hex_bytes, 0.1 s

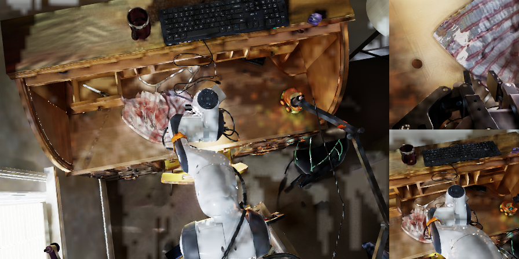R 24 1233 360, -5 98 17, -100 -6 7, 27. Camera 1385, 0 98 22, 100 0 0

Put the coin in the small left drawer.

7B46D28BA824853807A10
